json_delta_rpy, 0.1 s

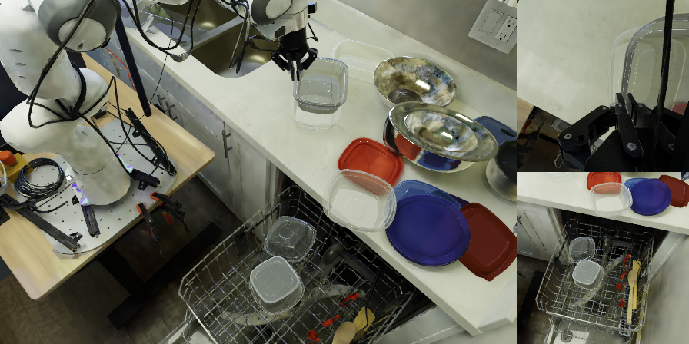R 563 -274 147, 10 -13 -99, 53 -83 16, 10. Camera -112 -733 812, 42 38 -82, 67 -74 0

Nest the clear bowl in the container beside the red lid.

{"arm": {"position": {"x": -0.2, "y": 0.3, "z": -0.1}, "rotation": {"roll": 0.0, "pitch": 0.0, "yaw": 0.3}, "grip": 0.00}}
